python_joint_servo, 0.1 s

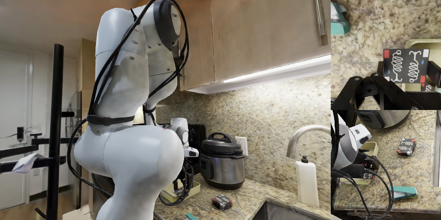R joints 26 -1 5 -159 1 158 30, 329 198 56, -1 0 -100, -1 100 0, 64. Camera -100 -287 404, 59 80 6, 81 -59 -4
arm.servo_j([0.448, -0.017, 0.088, -2.771, 0.024, 2.762, 0.517])
arm.gripper.move(0.064)

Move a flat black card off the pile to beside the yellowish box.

arm.servo_j([0.449, -0.019, 0.092, -2.780, 0.003, 2.773, 0.567])
arm.gripper.move(0.054)
